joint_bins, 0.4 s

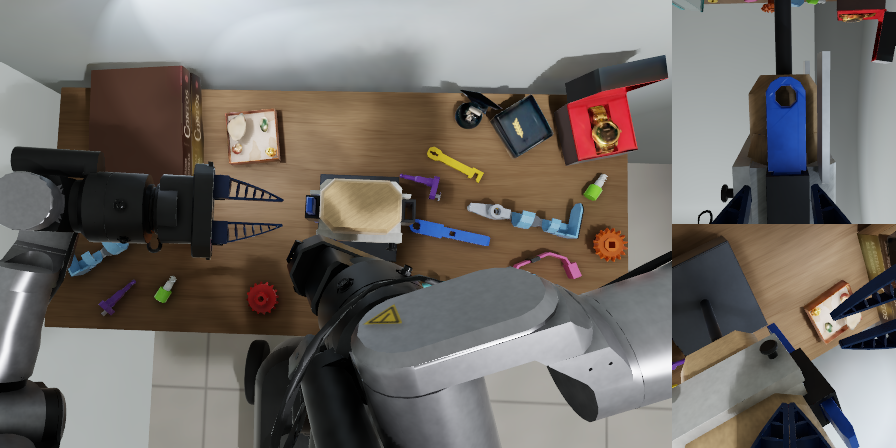R joints -104 -48 66 -130 -82 82 -137, 302 27 335, 32 24 -92, 33 88 35, 0. L joints -21 48 -13 -85 126 79 -1, 344 111 249, -2 -97 -26, 100 -2 0, 30. Camera 292 5 858, 6 4 -100, 1 -100 -4

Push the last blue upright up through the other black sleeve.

127 127 127 128 126 129 128 0 128 130 130 130 130 131 129 74
